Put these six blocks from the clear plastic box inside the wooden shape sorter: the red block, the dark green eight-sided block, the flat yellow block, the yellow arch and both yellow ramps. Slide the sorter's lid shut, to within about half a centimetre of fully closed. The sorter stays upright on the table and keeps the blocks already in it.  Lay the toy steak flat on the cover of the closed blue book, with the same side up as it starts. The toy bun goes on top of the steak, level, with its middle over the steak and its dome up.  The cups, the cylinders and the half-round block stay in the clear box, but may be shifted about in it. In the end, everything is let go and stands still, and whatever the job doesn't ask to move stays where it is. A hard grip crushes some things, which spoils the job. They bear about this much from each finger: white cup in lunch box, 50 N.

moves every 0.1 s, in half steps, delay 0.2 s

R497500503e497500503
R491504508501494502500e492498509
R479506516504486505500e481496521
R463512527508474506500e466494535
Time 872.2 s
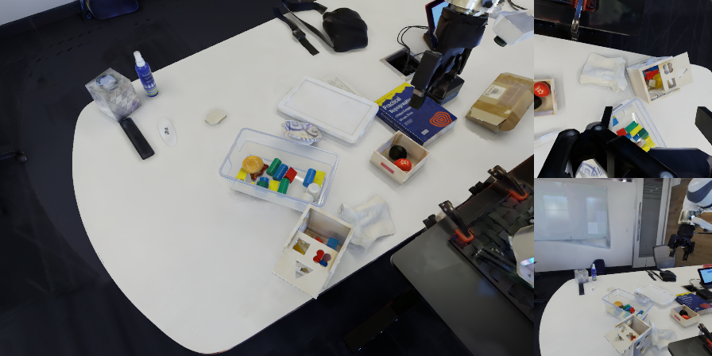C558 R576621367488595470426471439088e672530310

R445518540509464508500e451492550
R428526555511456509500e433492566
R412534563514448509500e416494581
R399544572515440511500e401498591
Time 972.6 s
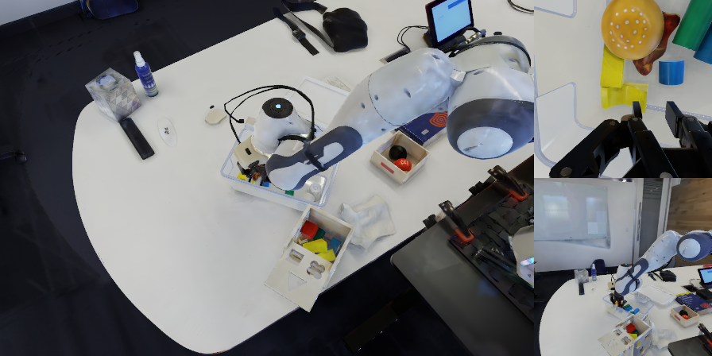C558 R490729391481598504595519477032e588597349

R487526506
R488524508
R488526508
R488526508
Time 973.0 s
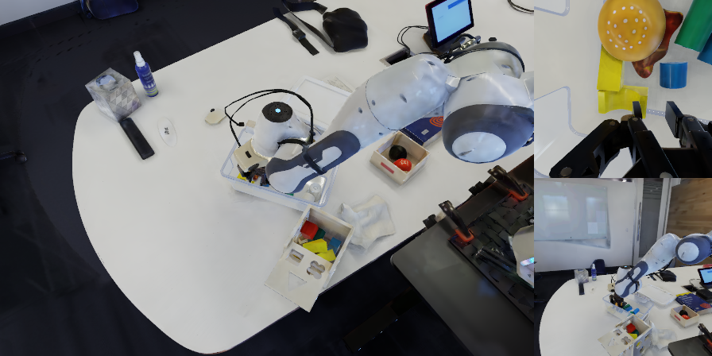C558 R489732391481598504595519477032e587600350

R488524508
R487520506
R487514506
R487510506
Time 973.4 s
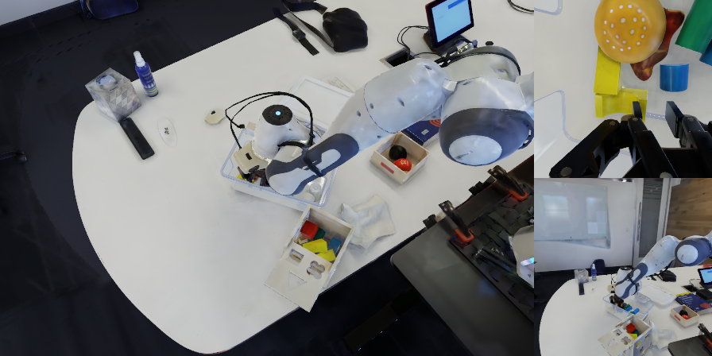C558 R489734391481598504595519477032e587602350

R487508506
R490508506
R491508505
R495508504
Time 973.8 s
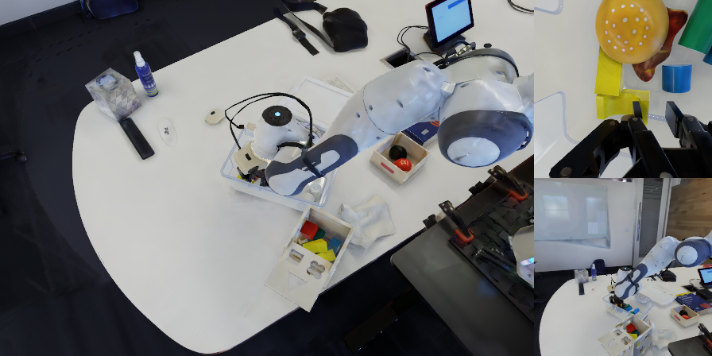C558 R489735391481598505595520477032e587603350

R497504503
hold
hold
hold
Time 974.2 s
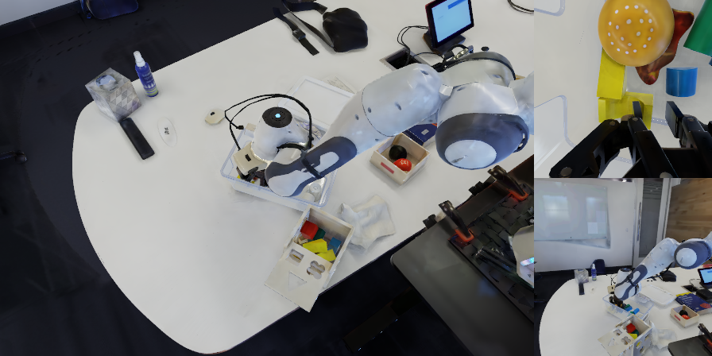C558 R488736392480598505595521477032e587605350

hold
hold
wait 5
R503498497499502498468
R503498497499502498468
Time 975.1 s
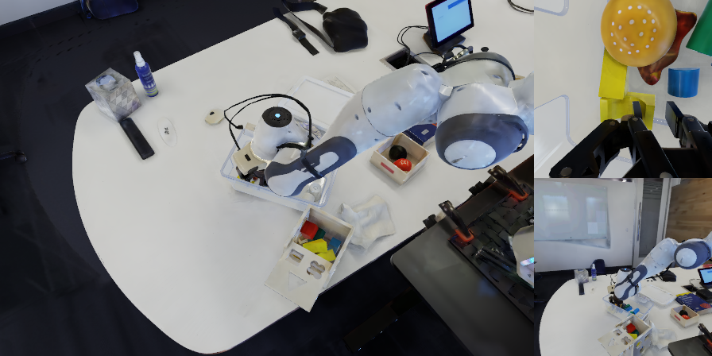C558 R488736392479598505595521478032e587605350

R503498497499502498472
R503498497499502498481
R503498497499502498491
R503496497499502498491
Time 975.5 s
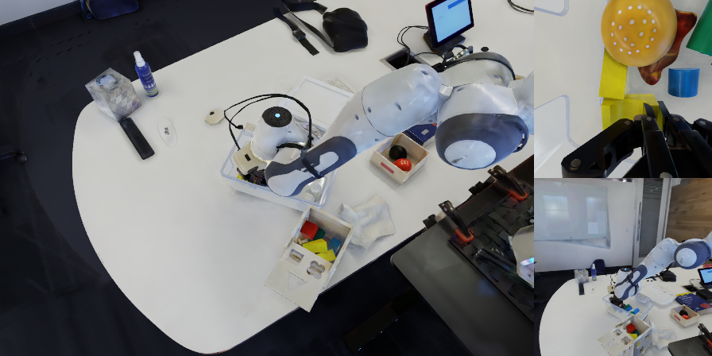C558 R487736392479598505595521478009e587605350

R503496497499500498491
R503496497
R503496497
R502496499
R502496499
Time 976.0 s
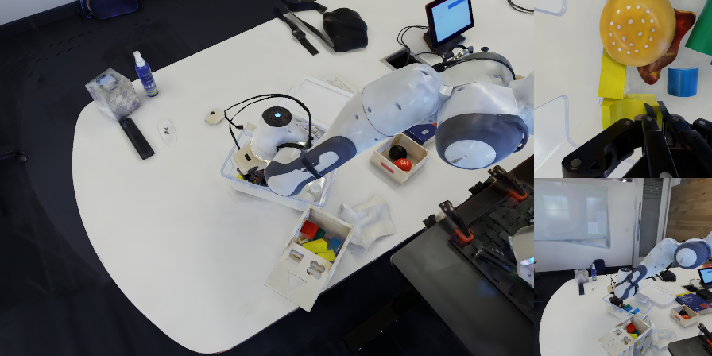C558 R488736392480598505595521477009e587605350

hold
hold
hold
hold
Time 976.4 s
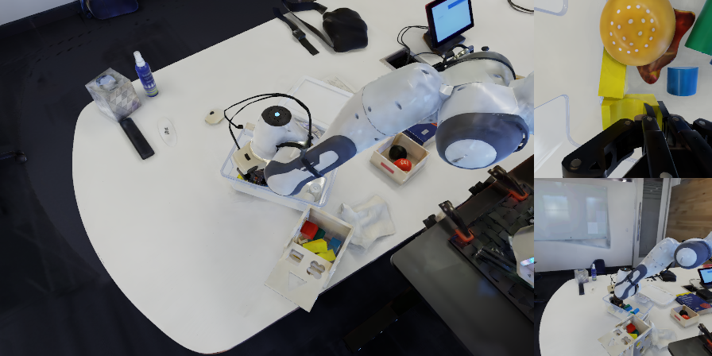C558 R488736392480598504595521477009e587604350

hold
R504488499
R505474496
R509440495
R512412492
R518378490
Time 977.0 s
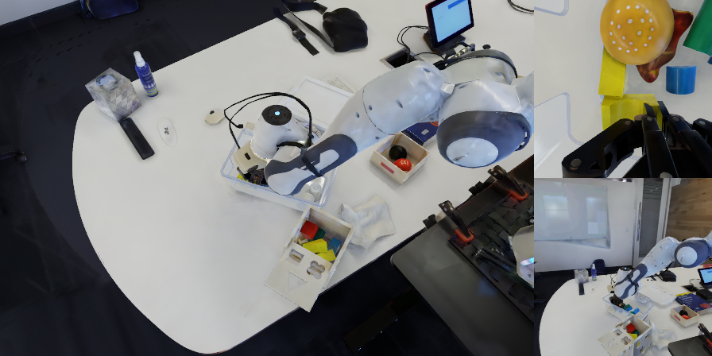C558 R488734392480598504595521477009e587602350

R523356490
R535352483500502497491
R546356476
R564390461498506491491
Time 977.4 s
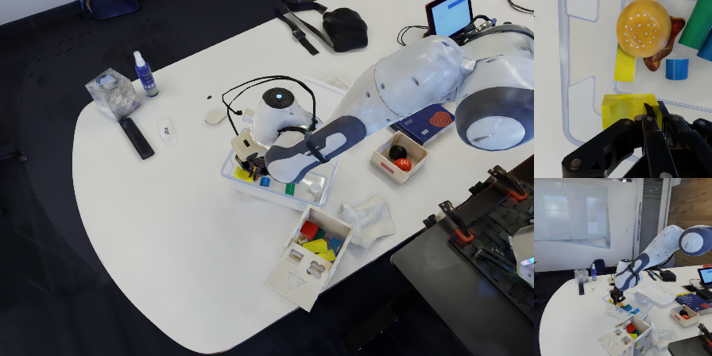C558 R488718391479598504595522477009e589589349

R579424447497508487491
R579454447497510487491
R582476445498512489491
R583486443498514489491
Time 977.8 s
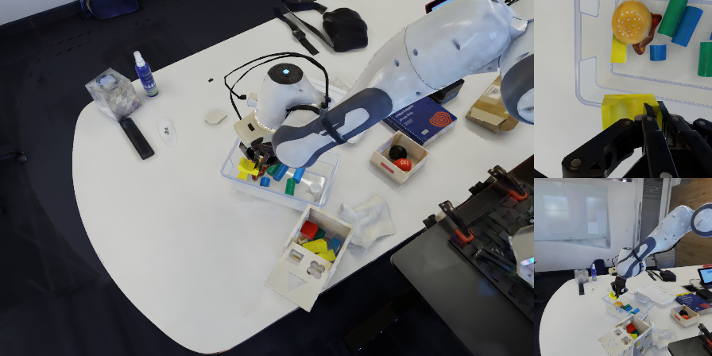C558 R494701386482598502595518476009e595573346

R585488442496514490492
R562488459499512493492
R560484459499512493491
R561482457499514493491
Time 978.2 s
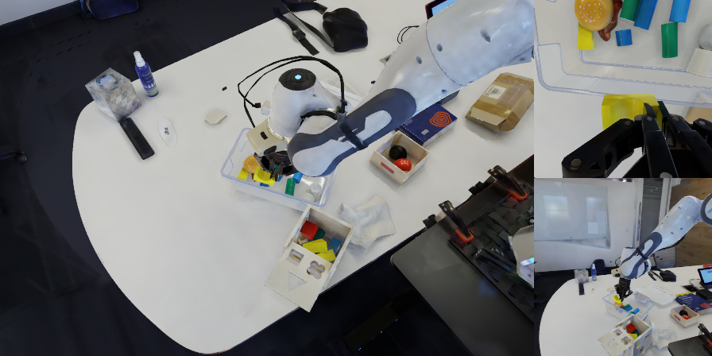C558 R505699376488599500595511471009e599564341

R567484449498514491491
R554486461499512493492
R555484460499512493491
R558482457498514491492
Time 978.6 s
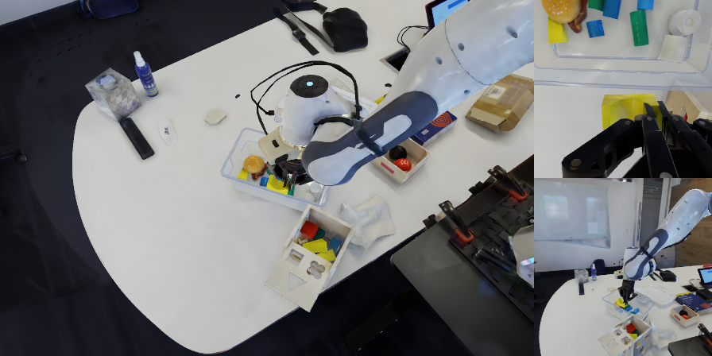C558 R513698369492600498594507467009e602559338

R567482449499514490492
R552484463499512493492
R552482460499512493492
R555482457498514491492
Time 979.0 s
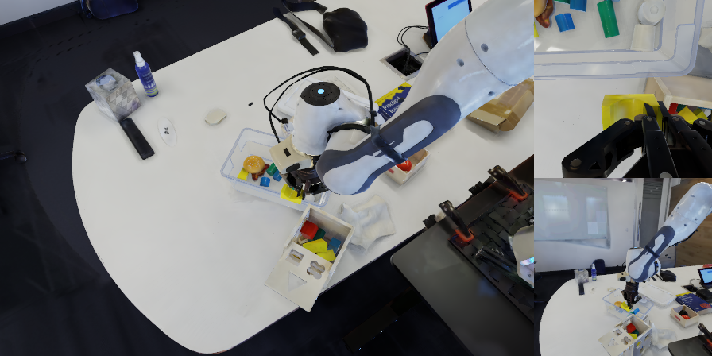C558 R523697360498600496592500462009e606553334

R564482452499514490492
R548484464499512493492
R546484465500512494492
R542484469500512494491
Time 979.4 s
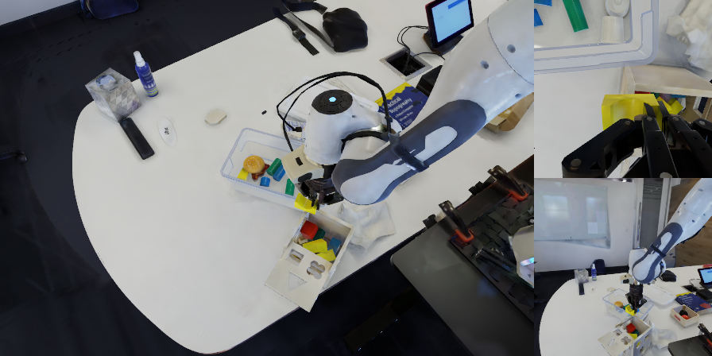C558 R532696352503600494590495458009e610549331

R539484472500512494492
R533486474500510494491
R524486479502508496492
R516488488502508499492
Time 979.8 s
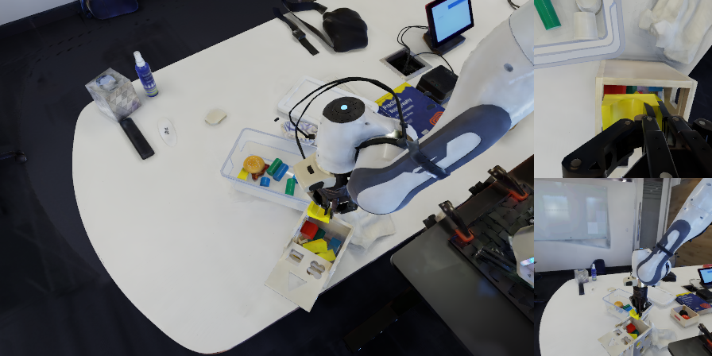C558 R539695346507600493589491455009e613546329

R510488494502508499492
R507490496502508499492
R505490496502506499492
R503492495502506499492
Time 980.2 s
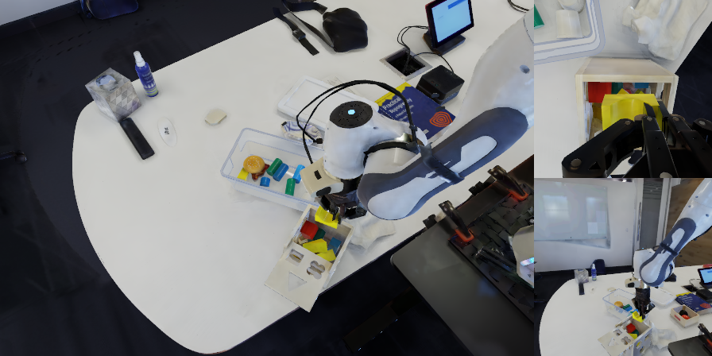C558 R544694342509599492587488453009e616544327

R503492495502506499492
R502492496503506500491
R496492501501506502492
R493492504
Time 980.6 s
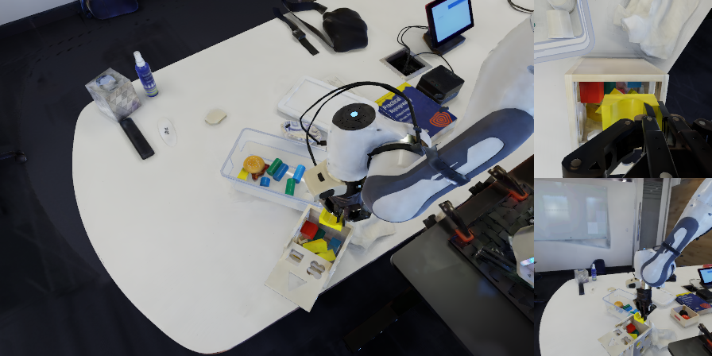C558 R546694341511599492587487452009e617543327

R489492509
R489492509
R487494509
R487494509
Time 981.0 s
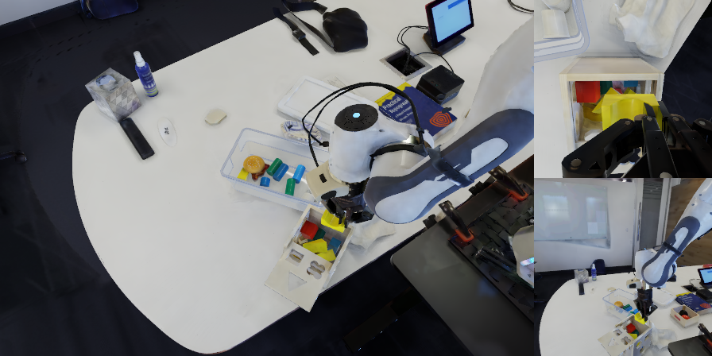C558 R547694340511599491586486451009e618543327

R488496508
R488496505
R489498502
R490500501
R493502501
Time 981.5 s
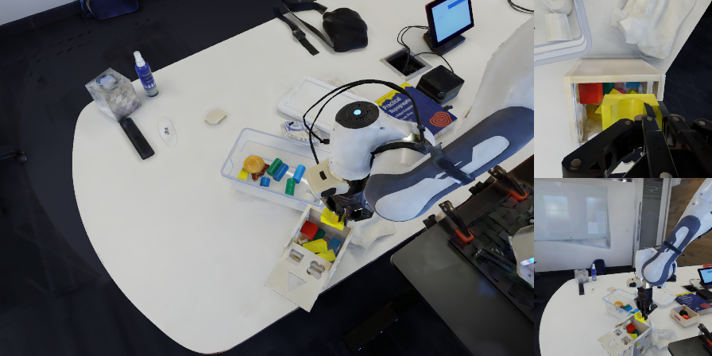C558 R547693341510599492585487450009e618542326

R496504501
R497504503
R497504503
R498504501
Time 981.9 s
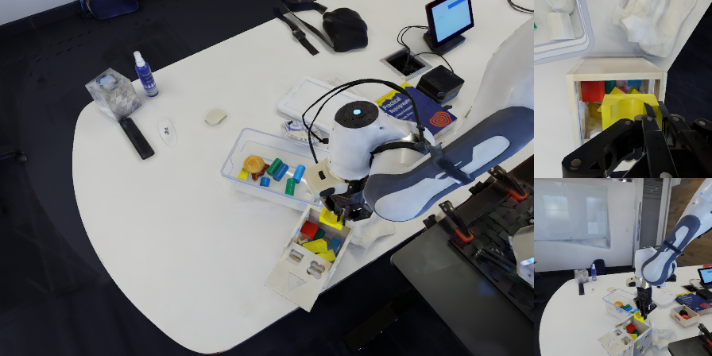C558 R546692340510599492585488449009e618542326

R498506501
R498506501
R498506501
R498504501
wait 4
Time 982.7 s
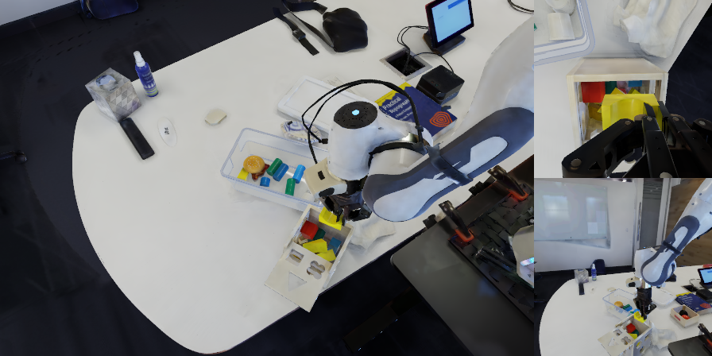C558 R546693341510599492585487449009e617543326

hold
R499524498e482512500
R496578498e443542499
R500632497502500499492e408574498
R503644497e400584497
R502612499e424568497
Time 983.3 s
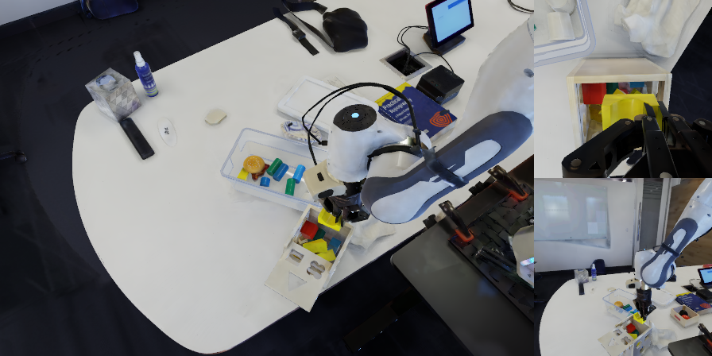C558 R545695341509599492585488449009e616544326

R496564501
R490520501
R489496499
R490488498
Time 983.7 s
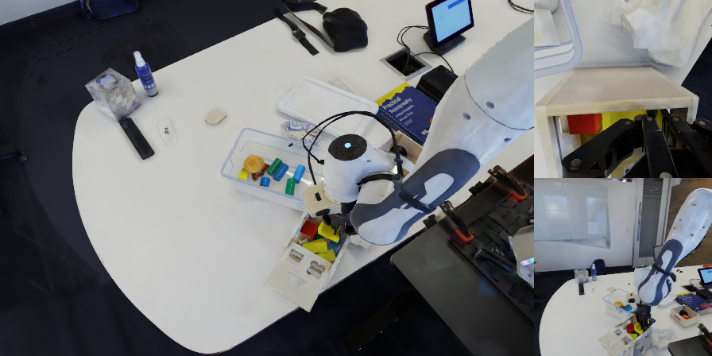C558 R547714341511599493584487448009e604554326

R497490497
R505494496
R507494496
R507496496
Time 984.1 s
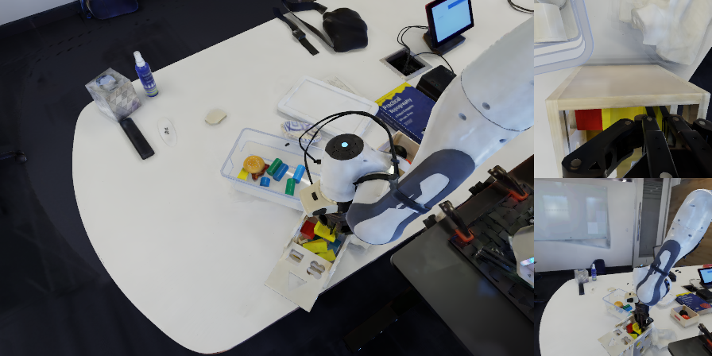C558 R545713341510599493585488449009e603555326

R510496496
R510496496
R510496496
R509498498
R504498499
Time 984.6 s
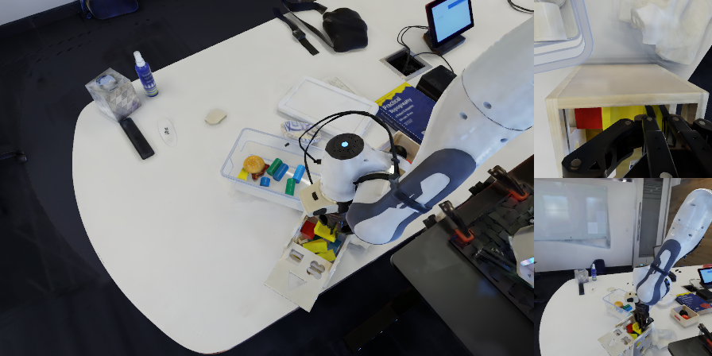C558 R545713341510599493585488449009e603555326

hold
hold
hold
R500500500502500499514
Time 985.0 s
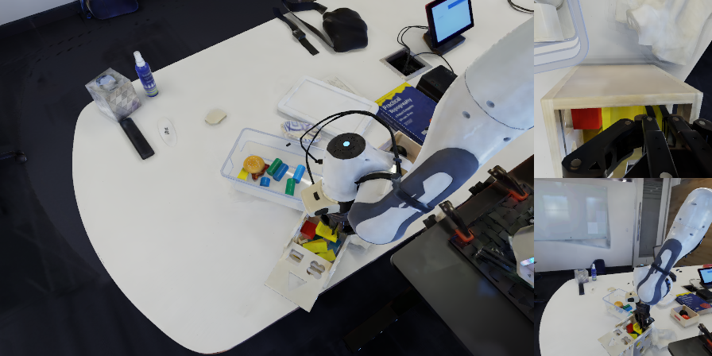C558 R546713340510599493585487449009e604554326

R500500500502500499510
R498500501502500499510
hold
R498500504
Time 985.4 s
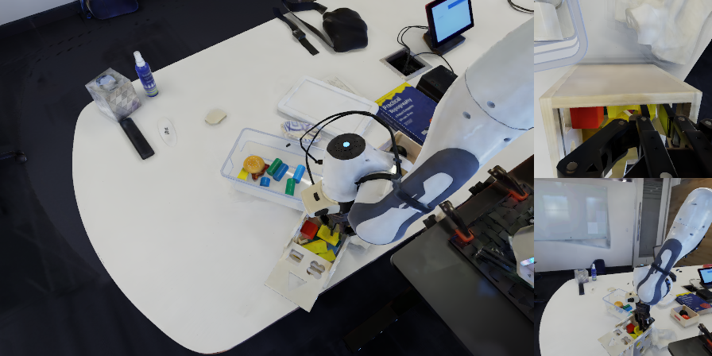C558 R546713340511599493585487450018e604554326

R498500504
hold
hold
hold
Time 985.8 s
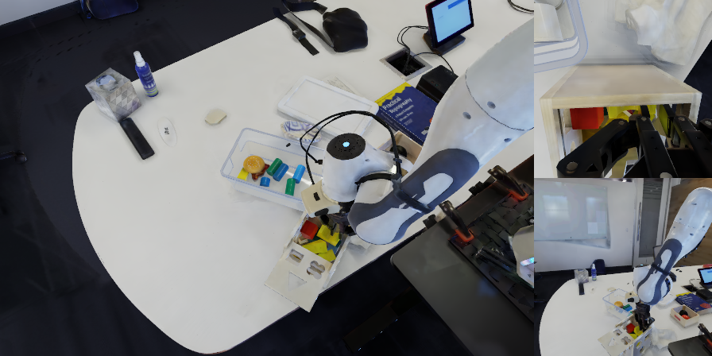C558 R546713340511599493585487450018e604554326

hold
hold
hold
hold
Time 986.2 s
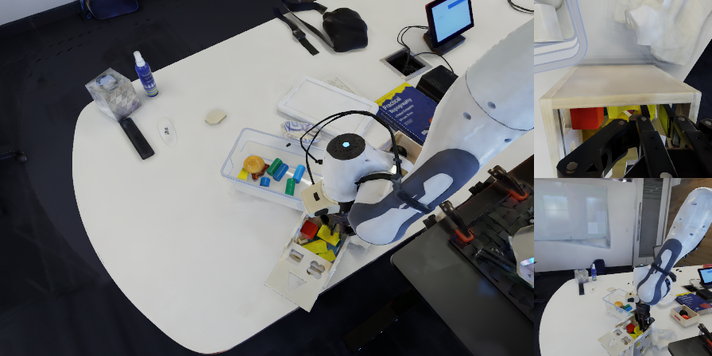C558 R546712340511599493585487449018e604554325

hold
hold
hold
R498482501
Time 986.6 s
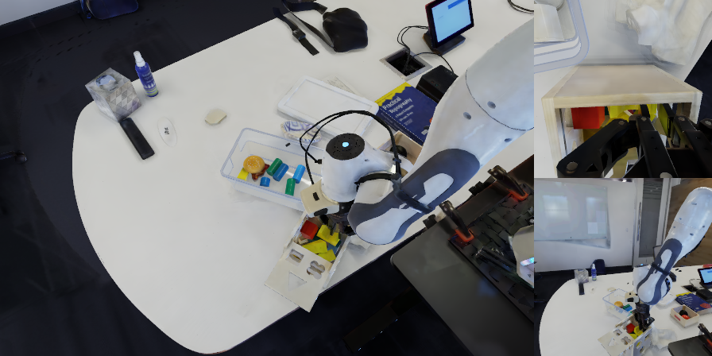C558 R546712340511599493585487449018e604553325

R497460503
R492426507501504502500
R489396509501506502500
R479404521503516503540
R472424535505526503540
R464462550507536505540
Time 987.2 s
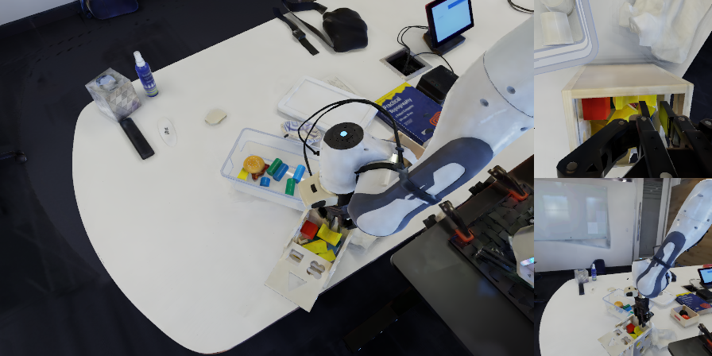C558 R544706342511599494585487448018e607550325

R456496559508542503540
R450516565508546503540
R443528565510548505539
R439534567510550505530
